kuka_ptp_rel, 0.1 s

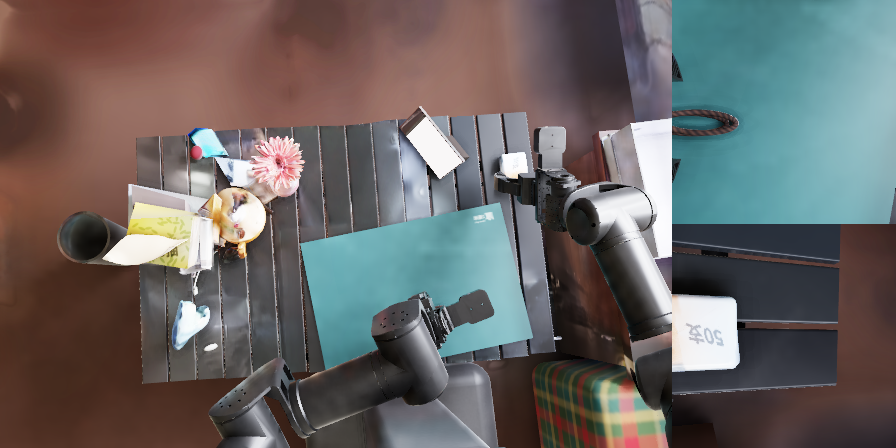R joints -25 -24 25 -69 -50 54 -20, 506 -275 47, 41 0 -91, 0 -100 0, 78. L joints -19 16 -69 -111 1 86 -18, 233 -49 81, 8 -25 -96, -96 -29 -1, 49. Camera 274 139 1257, 13 -2 -99, -9 -100 0

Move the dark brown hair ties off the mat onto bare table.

R: PTP_REL {A1 0.35, A2 -0.22, A3 -0.31, A4 -0.89, A5 -0.43, A6 0.48, A7 -0.52}
R: GRIP(78.0)
L: PTP_REL {A1 -0.07, A2 0.04, A3 0.01, A4 -0.05, A5 0.16, A6 0.00, A7 0.05}
L: GRIP(48.7)
